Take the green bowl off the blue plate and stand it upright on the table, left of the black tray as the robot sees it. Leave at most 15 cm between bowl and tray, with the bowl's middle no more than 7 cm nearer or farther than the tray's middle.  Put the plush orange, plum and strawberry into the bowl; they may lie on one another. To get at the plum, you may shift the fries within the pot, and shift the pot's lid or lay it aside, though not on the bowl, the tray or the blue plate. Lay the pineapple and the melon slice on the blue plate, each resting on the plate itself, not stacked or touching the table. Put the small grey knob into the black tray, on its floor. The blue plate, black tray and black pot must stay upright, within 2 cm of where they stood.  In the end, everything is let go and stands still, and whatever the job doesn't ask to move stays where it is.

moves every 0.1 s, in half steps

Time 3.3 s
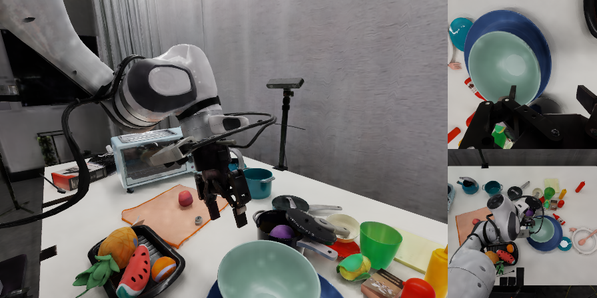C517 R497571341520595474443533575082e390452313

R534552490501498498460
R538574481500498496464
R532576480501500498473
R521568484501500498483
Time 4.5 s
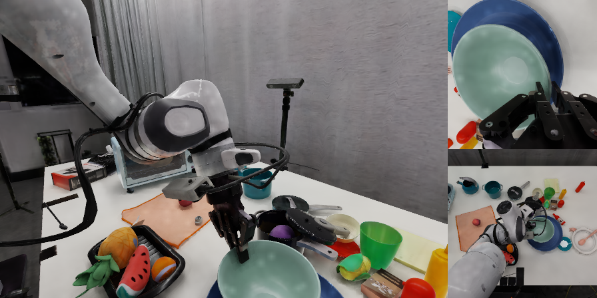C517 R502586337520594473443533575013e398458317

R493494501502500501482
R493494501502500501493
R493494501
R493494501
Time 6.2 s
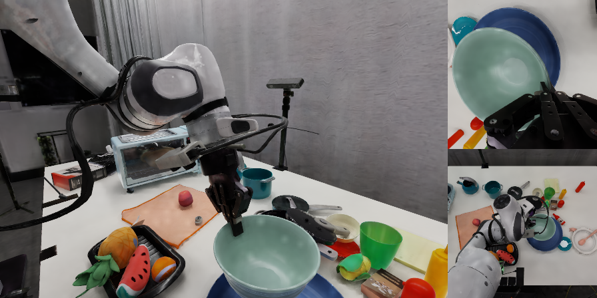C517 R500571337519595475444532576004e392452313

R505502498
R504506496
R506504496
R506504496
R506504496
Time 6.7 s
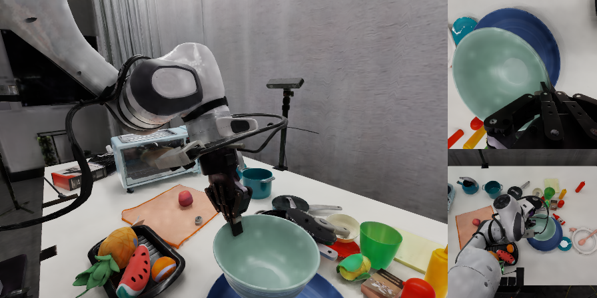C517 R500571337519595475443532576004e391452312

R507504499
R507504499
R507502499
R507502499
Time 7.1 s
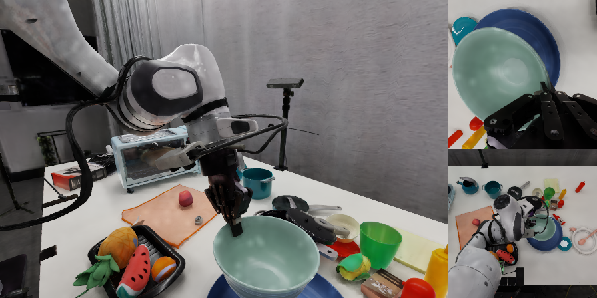C517 R500572337519595475443532576004e392452313

R507500499
R509498500
R506498501
R504498500
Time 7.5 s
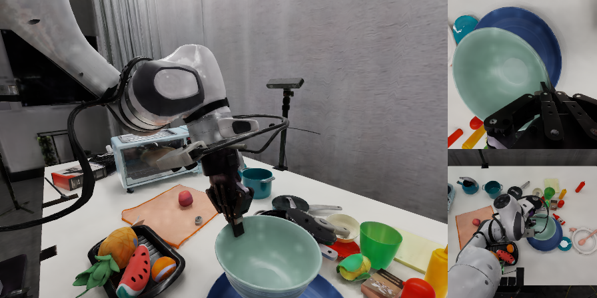C517 R501572337519595474442532575004e392453313

hold
hold
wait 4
R492484503499500502496
R485468504499500506496
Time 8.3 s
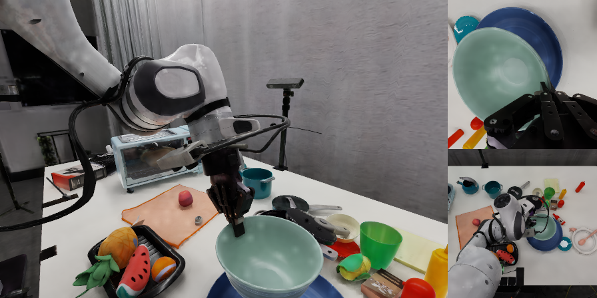C517 R501571337519595473443533575004e392452313

R458442517497500501496
R431422531496500498496
R389422557
R354430573
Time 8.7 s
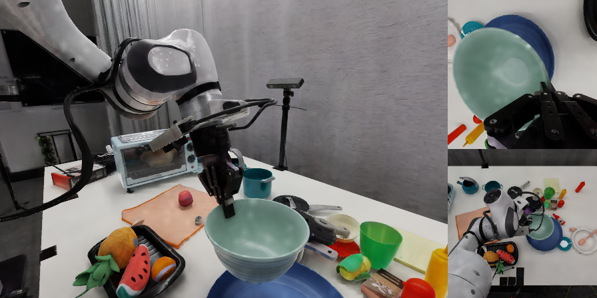C517 R494562342519594471442535574004e386449312

R329452583
R320470583504502497496
R315486580505504498496
R315494580506504501496
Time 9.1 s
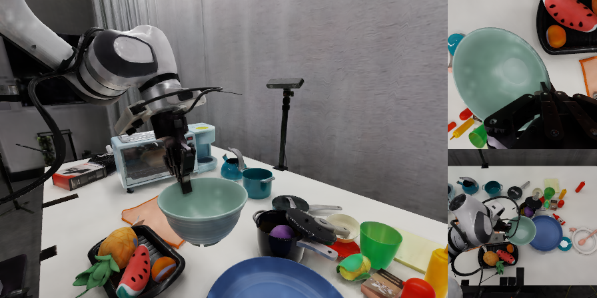C517 R471558357519594471442534574004e374444309

R316496578506504501496
R319496577506504501496
R320496578506506501496
R321496576505506503496
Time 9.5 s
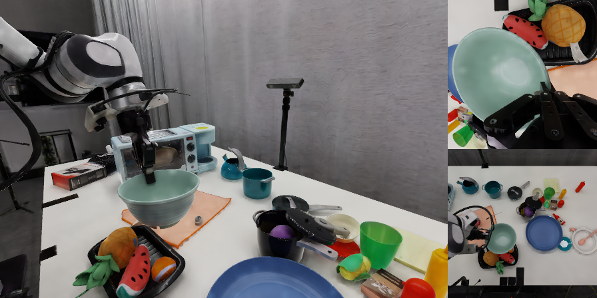C517 R447558371520594472443534574004e366442307

R327496579504506502496
R331496583503506504496
R334502587501506503496
R336508588500506504496
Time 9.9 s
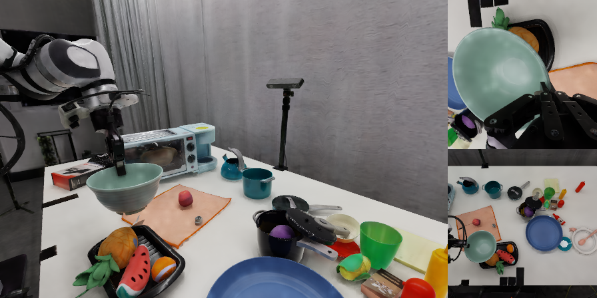C517 R423558385520594472443534575004e361441308

R337518589500506504496
R341528591500506504496
R358560592503502499496
R375588594506500496496
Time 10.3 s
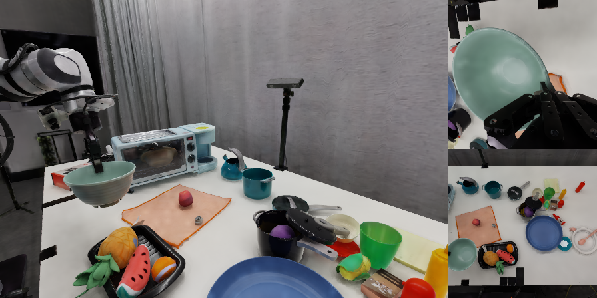C517 R400562398521594473443534574004e360443314

R404618573505500498496
R429636554507502499496
R462624530
R484602514
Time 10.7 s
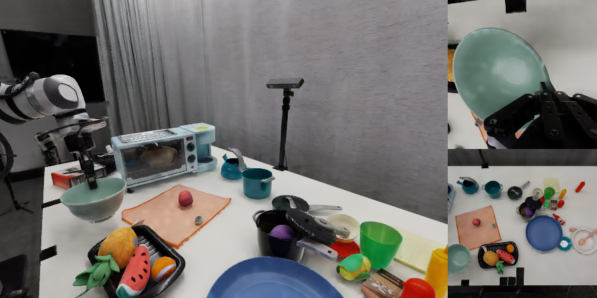C517 R390579405522594474443534575004e363447325

R494570508
R496548507
R494520504504502502496
R492504498500502504496
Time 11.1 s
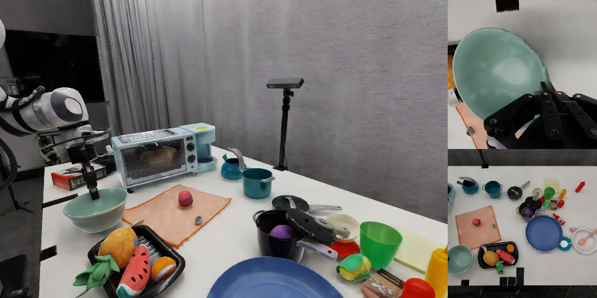C517 R390587405521594474443534574004e365450329

R491496500
R492496498
R490498497
R491498496
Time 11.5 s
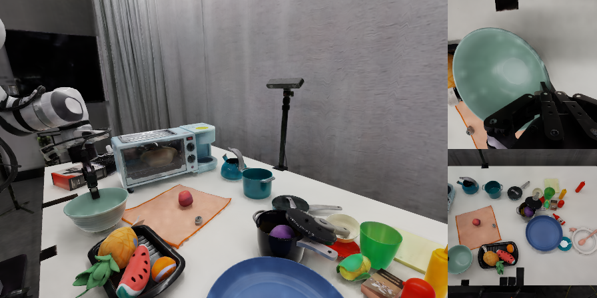C517 R390586406521594474443534575004e365450330

R491498496500502504536
R491498496500502504536
R491498496500502504535
R491498496501502503525
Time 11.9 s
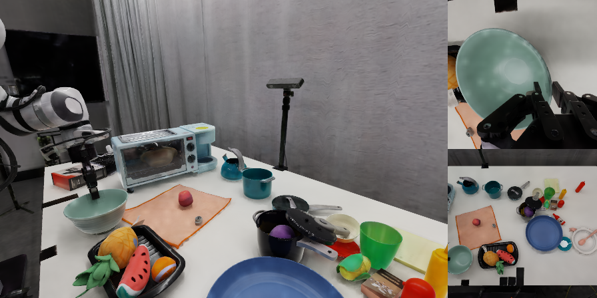C517 R389586406521594474443533575024e365450330

R494498495501500503516
R496498496499500502507
R496498496
R497498496
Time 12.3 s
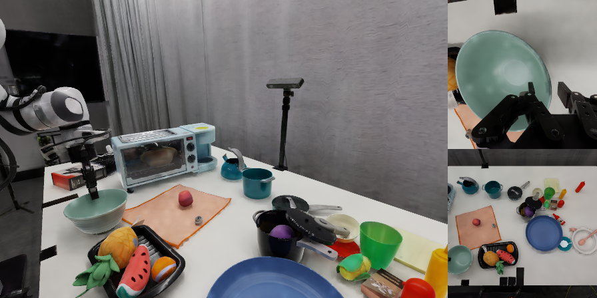C517 R389586405519594473443533575040e365450329

R497498496
hold
hold
hold
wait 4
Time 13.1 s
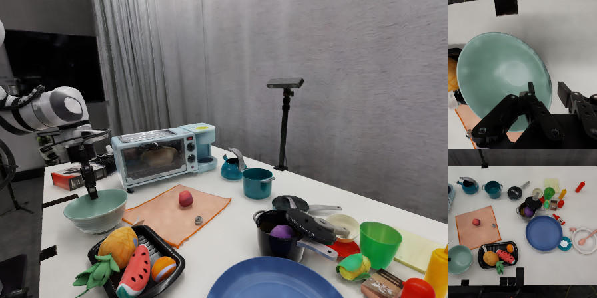C517 R388586405519594473443533575040e365449329

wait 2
R497488505
R496474509
R491452513
R489434517
R504438506504502502500
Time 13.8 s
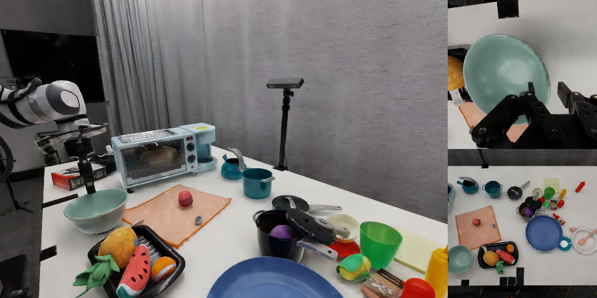C517 R387580406519595474443532575040e363448326

R518450496507506504500
R555466462511508505532
R583478432511510505532
R612488406514512507530
